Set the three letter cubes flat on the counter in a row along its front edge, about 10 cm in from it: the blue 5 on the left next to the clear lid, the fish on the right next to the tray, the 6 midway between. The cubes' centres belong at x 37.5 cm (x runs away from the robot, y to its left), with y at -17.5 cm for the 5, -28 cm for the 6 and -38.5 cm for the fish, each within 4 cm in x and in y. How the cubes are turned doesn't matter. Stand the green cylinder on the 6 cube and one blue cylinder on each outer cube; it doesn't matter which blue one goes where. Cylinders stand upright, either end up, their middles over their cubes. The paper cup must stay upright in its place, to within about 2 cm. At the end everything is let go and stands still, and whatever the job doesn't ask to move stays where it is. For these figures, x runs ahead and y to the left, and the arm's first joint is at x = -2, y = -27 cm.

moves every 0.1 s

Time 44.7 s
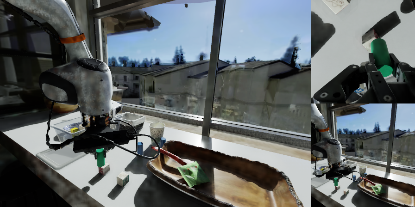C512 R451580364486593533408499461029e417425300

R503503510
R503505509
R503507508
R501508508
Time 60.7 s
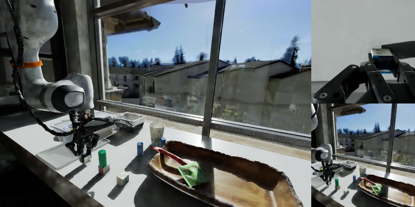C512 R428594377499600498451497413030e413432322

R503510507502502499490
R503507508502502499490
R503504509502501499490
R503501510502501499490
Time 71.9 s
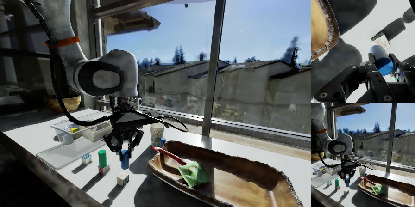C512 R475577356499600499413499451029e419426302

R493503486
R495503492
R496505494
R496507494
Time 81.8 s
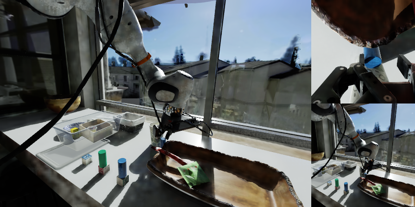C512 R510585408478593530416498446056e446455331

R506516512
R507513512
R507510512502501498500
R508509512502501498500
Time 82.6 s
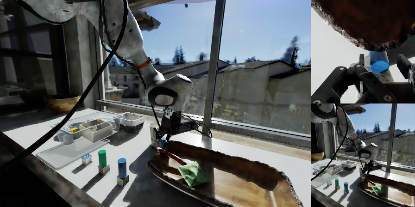C512 R511588411480593531415499447056e447458333

R502501502
R501498500500500500460
R500497499500500500460
R499498498500500500460
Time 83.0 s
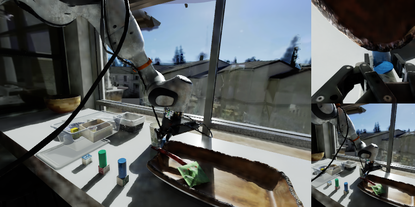C512 R512589412480593531415500447042e447459334

R498498498500500501460
R498498497500500501468
R498498497500500501471
R498498497500500501471
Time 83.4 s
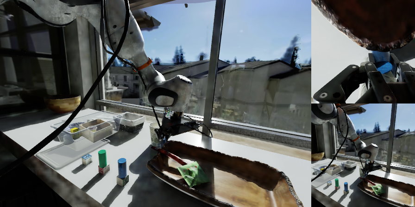C512 R512589412480593532415500447030e447459334

R498498497500500501471
R498498497
R498499497
R498499497
R498498498
R497498498
R498498499
R498499499
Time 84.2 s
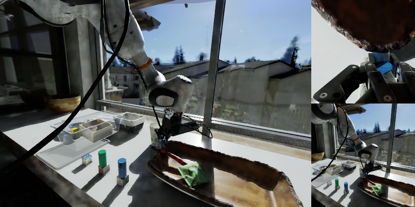C512 R512589411480593531415499447030e448459333

hold
hold
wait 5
R499491499
R499481497
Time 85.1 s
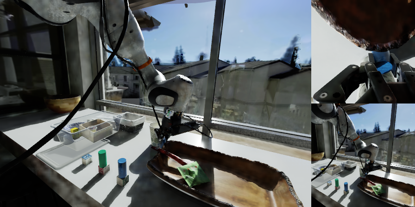C512 R511588411480593532415499447030e447457333

R496468492
R493458487
R481452477
R470449469
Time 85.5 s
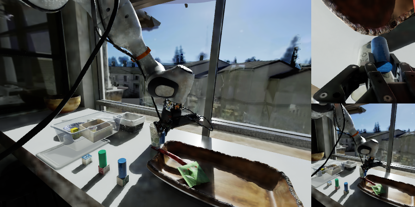C512 R509577409479592533415500447030e444450328

R459460468
R451471470497499499490
R449480473497498499490
R450489477497498498490
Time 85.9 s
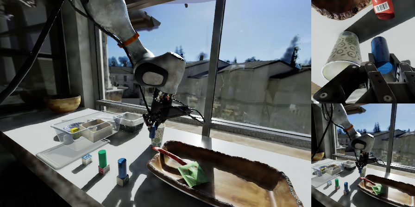C512 R496568402476592533417498445030e435439321

R452494480498498497490
R454497482498498496490
R469498487499499496490
R470497489499499496490
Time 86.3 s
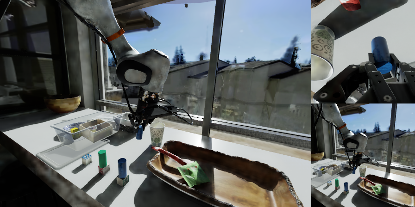C512 R482567396475592530418497442030e428433315

R468497490500499496490
R463497490500498497490
R472497493501499497490
R471496493501499497490
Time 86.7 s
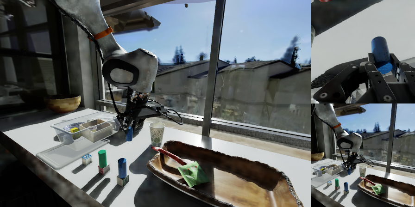C512 R471567393475592528420497440030e424430312

R469496493501499497490
R463496492501499497490
R473495495502499496490
R471495495502499496490
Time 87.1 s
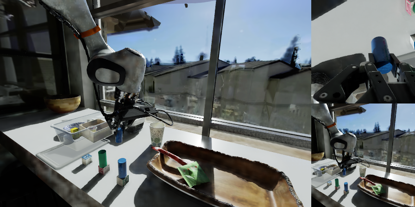C512 R460568389474593527422497438030e419427308

R469494494502499497490
R464495492502499497490
R474495495502499497490
R472496495502499496490
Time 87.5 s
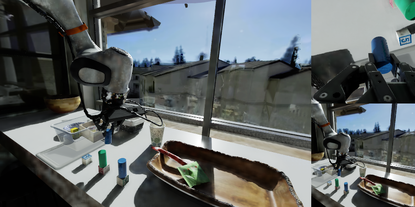C512 R449568386473593527424497436030e415425304

R470496495502499497490
R464497494502499497490
R474496497502499497490
R474501496502499496490
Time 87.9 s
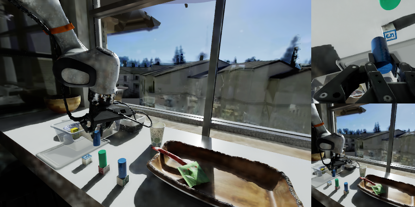C512 R438569383473593526425497434030e411424300

R474505496502500497490
R473508495502500497490
R481506498502500497490
R489509501502500497490
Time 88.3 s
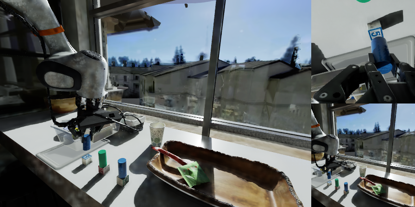C512 R429572379472593526426497433030e409423299

R496511504502501497490
R499513506502501497490
R501516507501501497490
R502514508500501497490
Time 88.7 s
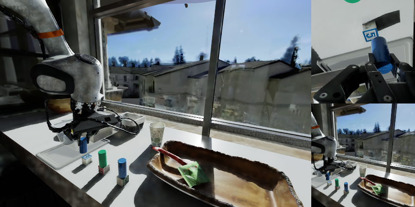C512 R427575378473592527426498433030e409424301

R504514509500501497490
R506513511
R506513512
R507513513
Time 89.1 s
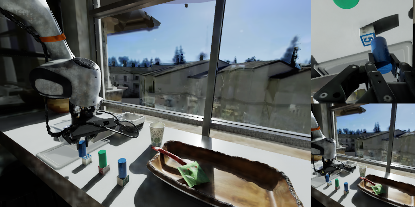C512 R426578376473592527426498433030e409424303

R507513515
R507512515
R507510516
R507507515
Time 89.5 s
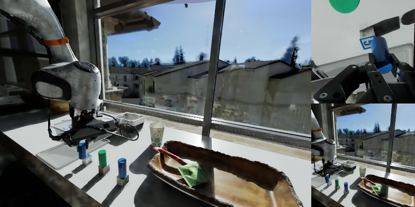C512 R426580376473592527426498433029e410425306

R507505515
R507504515
R507503515
R507503514
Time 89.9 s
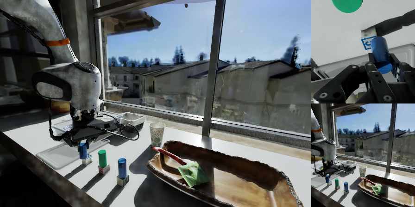C512 R427580378474593527426499433029e411426307

R506503512
R504504508
R502503504
R501501501
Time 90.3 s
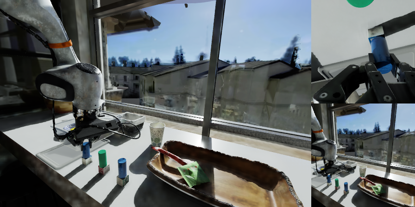C512 R428581380475593527426500433029e411426310

hold
R500498499
R500498499
R500498499
R500498499
R500498499
R500498499
R500498499
R500498499
R500498499
R500498499
R500498499
R500498499
R500498498
R500499498
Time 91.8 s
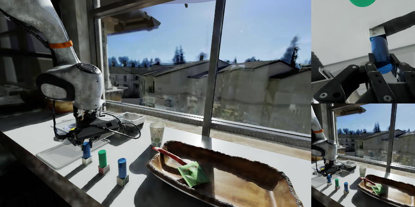C512 R428581381475593528426500433029e411427310

R499499498
R499500498
hold
hold
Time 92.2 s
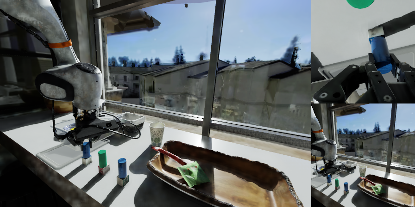C512 R428581380475593528425500433029e411426309

hold
hold
hold
R499500501500500500537
R499500501500500500537
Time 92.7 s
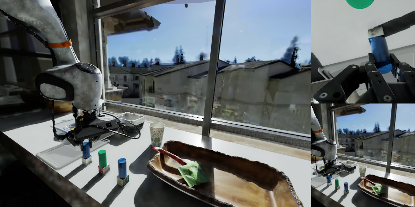C512 R428581380475593528425500433034e411426309

R499499501500500500537
R500498501500500500527
R499487501500500500518
R499476500500500500508
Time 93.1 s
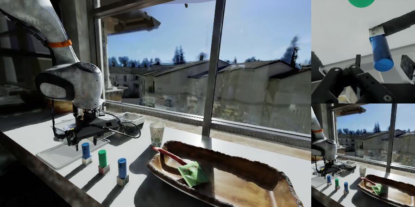C512 R428580380476593528425500433067e411426307

R499460499
R498448498
R498437496501500501522
R498430494501500501522
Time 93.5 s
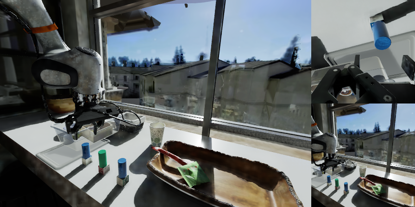C512 R428567382475593527426500433074e406423296

R499447492501501501519
R500467492500501500509
R500487491
R501500493
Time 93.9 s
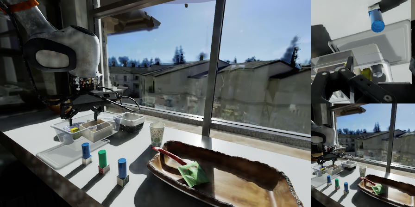C512 R427555381476592529426501433089e401421282

R502504495
R503504497
R502503499
R502502501
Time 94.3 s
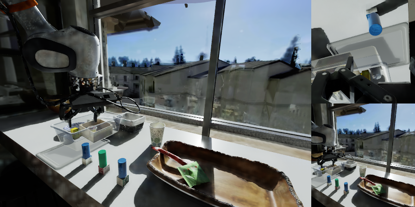C512 R428556380475593528426500433089e401421282

R500502502
R500501503
R500501503
R501500503
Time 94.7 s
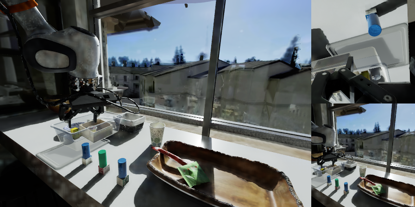C512 R428556380475593527426500433089e401421282

R501500503
R501500502
hold
hold
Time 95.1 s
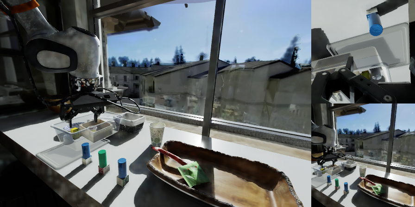C512 R428556380475593527426500433089e401421283

hold
hold
hold
hold
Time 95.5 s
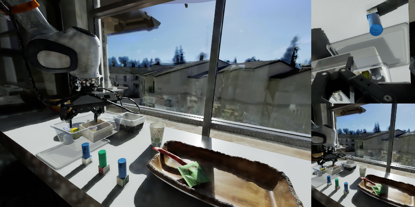C512 R428556380475593527426500433089e401421283

hold
hold
hold
hold
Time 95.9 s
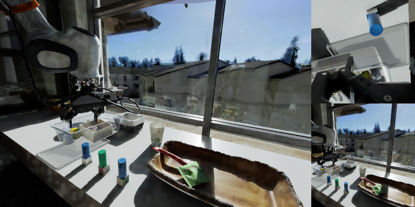C512 R428556380475593527426500433089e401421283

hold
hold
hold
hold
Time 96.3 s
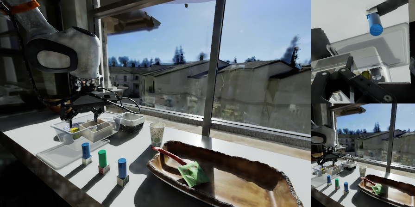C512 R428556380475593527426500433089e401421283

done
